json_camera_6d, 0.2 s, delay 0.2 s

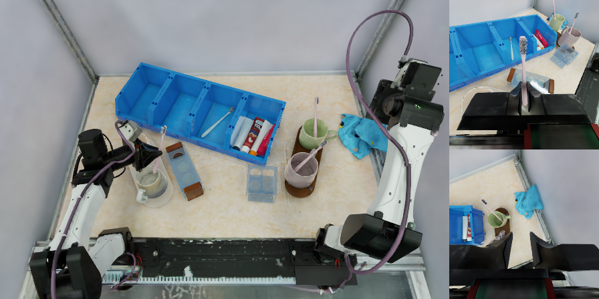R 424 -96 785, 30 -25 92, 92 32 -21, 42. L -209 4 902, 76 -38 52, 64 58 -51, 9. Camera 964, -3 -49 -87
{"right": {"position": [0.424, -0.096, 0.785], "rotation": [0.244, -0.914, -0.325, 0.924, 0.321, -0.209], "gripper": 0.042}, "left": {"position": [-0.209, 0.004, 0.902], "rotation": [0.108, -0.719, -0.687, 0.639, 0.580, -0.506], "gripper": 0.009}}

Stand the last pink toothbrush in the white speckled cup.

{"right": {"position": [0.424, -0.096, 0.785], "rotation": [0.244, -0.914, -0.325, 0.924, 0.321, -0.209], "gripper": 0.042}, "left": {"position": [-0.216, 0.002, 0.875], "rotation": [0.103, -0.589, -0.801, 0.582, 0.689, -0.432], "gripper": 0.000}}
